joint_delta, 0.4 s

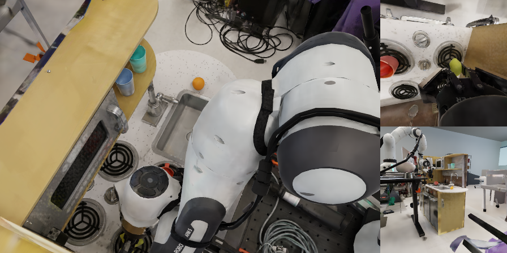R joints 3 50 15 -120 -2 179 6, 547 219 82, 11 24 -96, -15 96 22, 35. Camera 346 291 1045, 20 -40 -89, -89 -45 0

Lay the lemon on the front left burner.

R506544495542493484491465
